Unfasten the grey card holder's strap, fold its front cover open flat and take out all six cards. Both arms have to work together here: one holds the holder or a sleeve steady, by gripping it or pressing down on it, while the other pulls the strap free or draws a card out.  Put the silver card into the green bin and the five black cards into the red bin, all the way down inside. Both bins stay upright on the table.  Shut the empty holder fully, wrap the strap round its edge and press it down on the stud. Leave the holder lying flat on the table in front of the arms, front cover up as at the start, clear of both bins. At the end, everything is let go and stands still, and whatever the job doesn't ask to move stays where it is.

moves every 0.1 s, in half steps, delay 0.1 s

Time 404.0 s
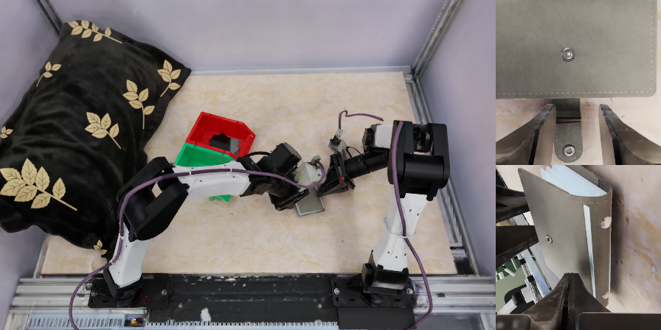C561 R541734357413549491549587502000 L523736351557581512524497403030

R509518521504504505500 L525472512509502489500
R508520523504504505500 L525474512509502489500
R508516523505504503500 L524476511509500489500
R509512525507504504500 L522480510508500490500
R509510525508504502500 L518486508505500491500
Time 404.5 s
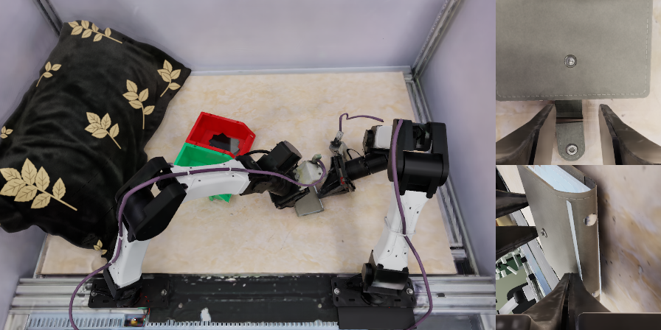C561 R541736356413548490548588501000 L525734352559579514524499403030

R509510525508504502500 L512492507
R509510525508504502500 L505498503
R509510525508504502500
R509510525508504502500 L499504497
R508508523509502500500 L497504496
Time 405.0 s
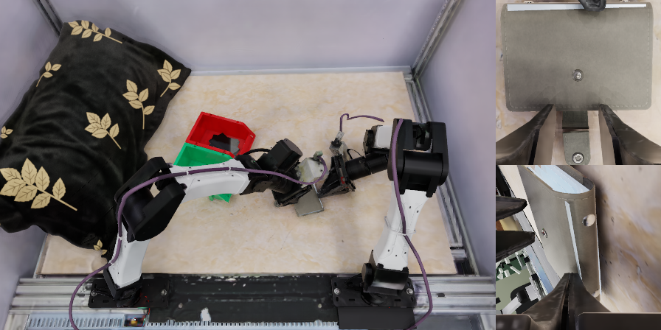C561 R542736357412546490547588499000 L527733353562577515524500403030

R505508519510502499500 L497506496
R503508515510500499500 L497506496
R501508510508500498500 L497506496
R502508508507500499500 L497506496
R502508508507500499500 L497504496
R501506507505500498500 L497504496
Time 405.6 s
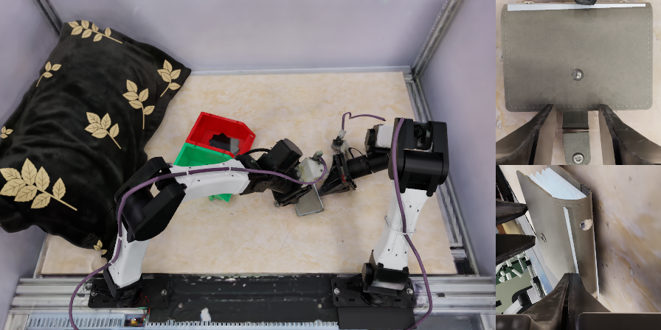C561 R542736358412546492546589500000 L527733353562577515524500403030

R502506505 L497504496
R500506504 L497504496
R501506503 L497504496
R501506503 L497504496
R501506503 L497504496
R501506503 L497504496
R501506503 L497504496
R501506503 L497504498
R501506503 L497504498
R501506503 L497504496
R501506503 L486500492513514501510
R501506503 L472496489530530500510
R499490506 L464490487544542499507
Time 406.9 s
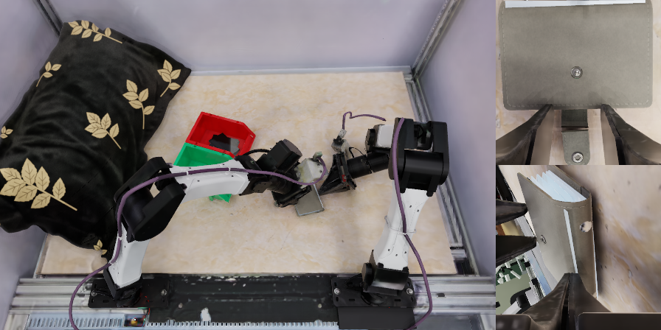C561 R542736359411546493546589500000 L524735352561578515521502402040

R498476508 L473472494557550493500
R485472506 L485464503563554489500
R472470501 L491468504568554489500
R457468490 L491476504570554493500
R444470481 L492480502571552496500
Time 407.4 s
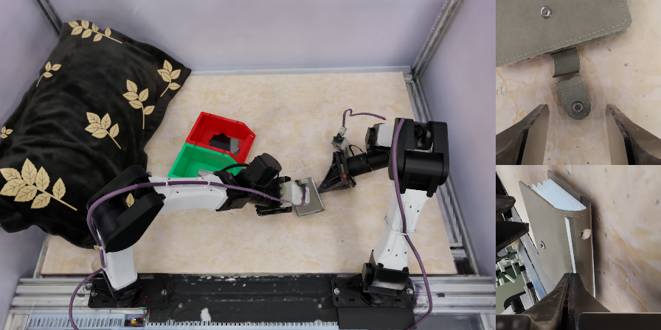C561 R541736362412548496547588506000 L515733348566573518493530405040

R453480469488500500500 L491480504573550497500
R465490465482500504500 L491478509575548496500
R478498465477502504500 L490478510575546496500
R482506463477502504500 L490478510575546496500
R482506463477500504500 L501476514576538494507
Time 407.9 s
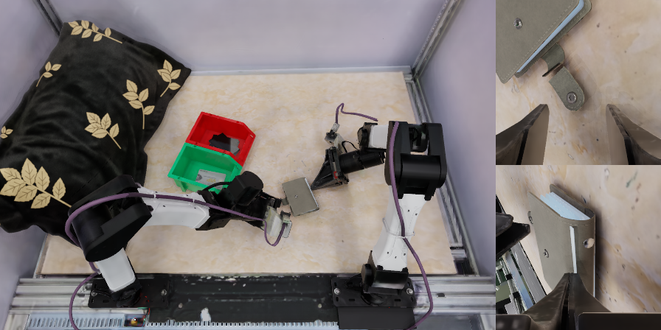C561 R537735363413549498548587510000 L508735345571567521466559427040

R483504461478500502500 L513472518576532492507
R485504462478498502500 L522472522575526489505
R485504462478498502500 L525472525573524488500
R486504460479498500500 L521482523570522489500
R486504460479498500500 L516492520568520492500
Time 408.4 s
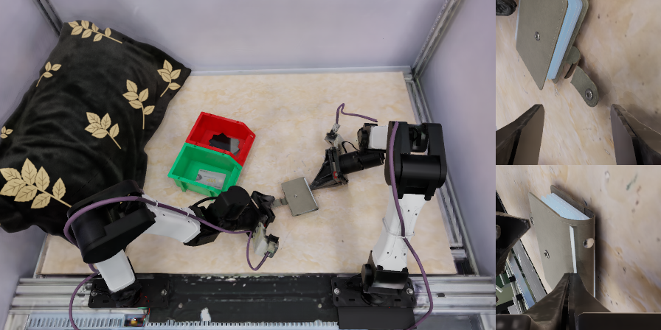C561 R537736363412548499547588509000 L509733346579554529459582461046

R487504461479496500500 L515498518552514492500
R490504465482496499500 L516498516538506494500
R493504467483496498500 L515498515524502493500
R494504469483496498500 L511506513516498495500
R498504471484498496500 L507508508511498497500
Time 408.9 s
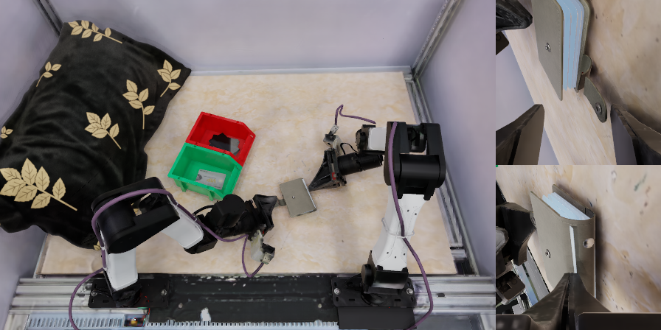C561 R535736362411546498546589507000 L511734347583546532459589480046

R499504477486498497500 L502510508509498500500
R503504481489498496500 L503506506507498499500
R505502487490500497500 L503506506507498499500
R505502487493500496500 L502508505506496501500
R506502490495500497500 L500510504506496501500
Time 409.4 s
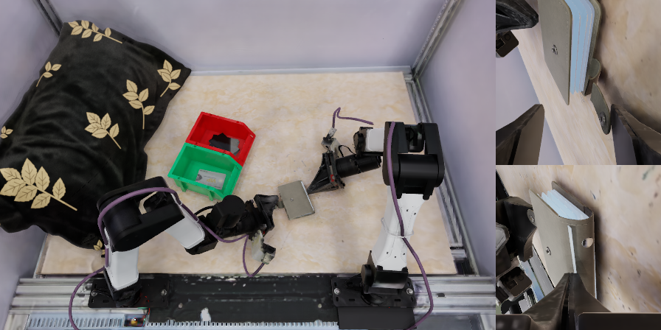C561 R535736359411546495545589504000 L512734348583544533460590482046

R506502494 L500508504
R504502497 L500502504
R504502500 L500498504
R503500502 L501496503
R503500504
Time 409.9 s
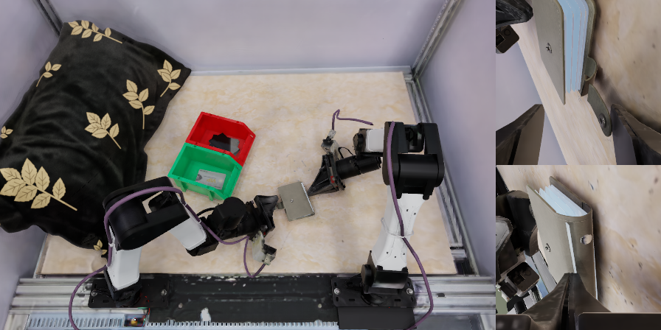C561 R535736358411546494546589502000 L511735348583544535460590483046

R503500504
R503500504
R503500504
R503500504
R503500502
R503500504
R505476503
R507450504
R507452504
R502454508
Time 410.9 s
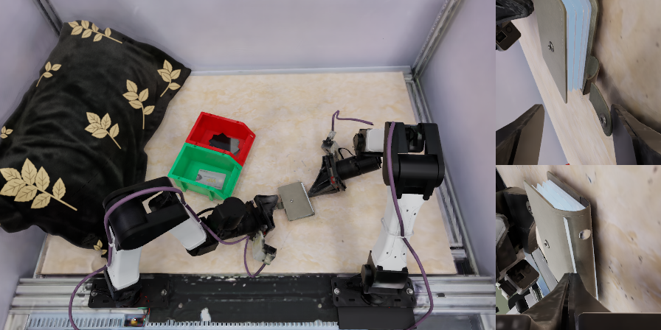C561 R536736356414550490550587500000 L511735348583544536460590483046

R497454521510502508500
R493454528512504511500
R491452534514506512500
R490452535515506515500
R490454535515506515500
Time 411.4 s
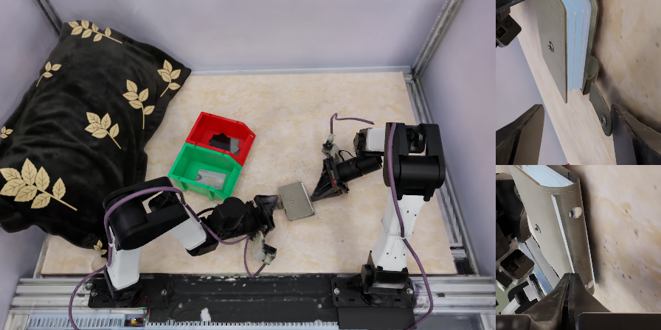C561 R537735355416552488553585500000 L511735348583544536460590483046

R490460531510506515500
R490472517506506515500
R492484507500504512500
R495492502498504508500
R496496500
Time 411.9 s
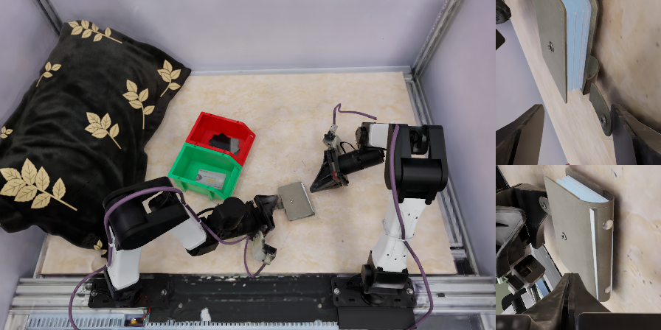C561 R536730359413548493548588504000 L511735348583544536460590483046

hold
hold
R501504498
R502504497
R502504497
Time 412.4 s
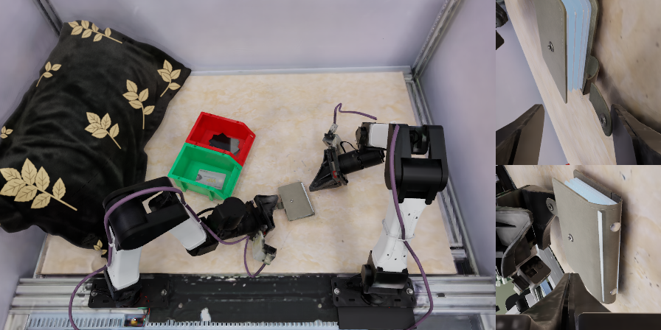C561 R535730359412547494547588503000 L511735348582544536460590483046

R502504497
R501504498
R501504498
R501504498
R485506490
R470508484
R459510479
R454506484
R460504494507498499500
R474502502506500501500
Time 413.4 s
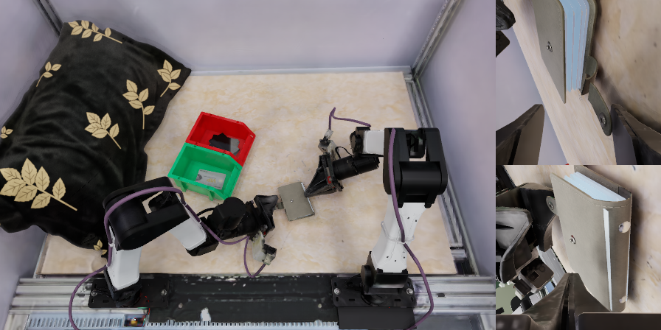C561 R530731354412548492548588500000 L511735348582544536459590483046

R484500507
R491508509
R491514504
R491520500
R492518498
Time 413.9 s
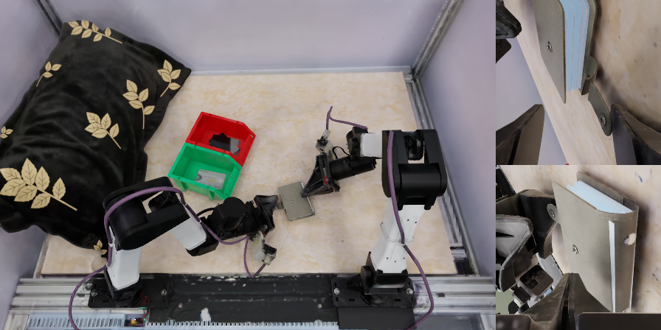C561 R530732355412548495548588502000 L511735348582544536459590483046

R492522498
R492526498
R490530497
R492532493
R492528493
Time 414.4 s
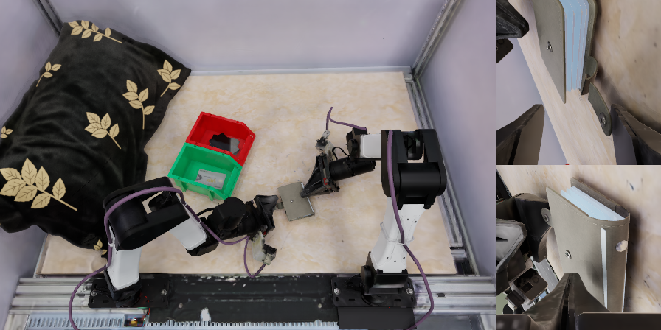C561 R530734356412548496548588503000 L511735348582544536459590483046

R492522493
R491518495
R492516493
R492516493
R492516493
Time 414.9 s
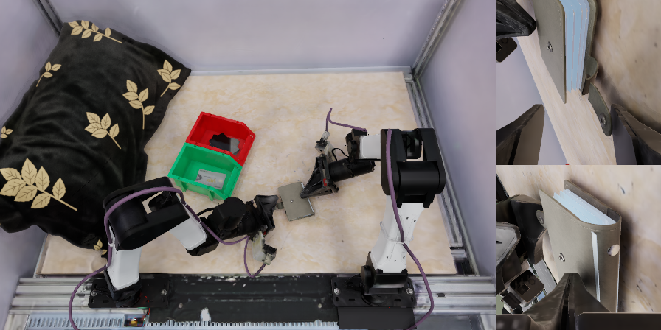C561 R530735356412548496548588503000 L511735348582544536459590483046

R492514493
R494508494
R496508495
R497506496
R499506497
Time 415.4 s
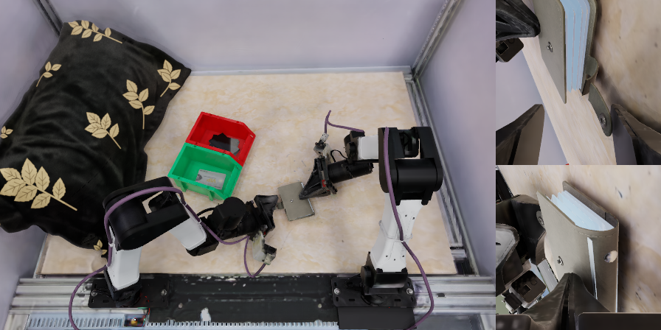C561 R528735355411546494546589502000 L511735348582544536459590483046

R501506498
R503506499
R503506499
R503506499
R503506499
R503506499
R503506499
R503506499
R503508499 L501490498
R503512499 L500480496
R503512499 L509472496
R503510499 L516458495
R503510499 L525452500
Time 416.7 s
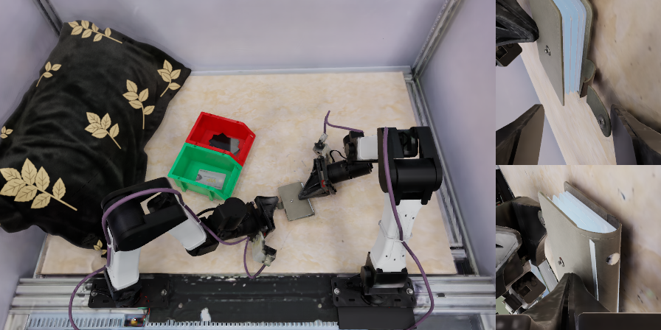C561 R528736355411545494545589502000 L512735347582545534458589483046

R503510499 L527452506
R503510499 L525460512
R503508499 L526460515
R503508499 L531460517502494497500
R503508499 L535460519502494497500
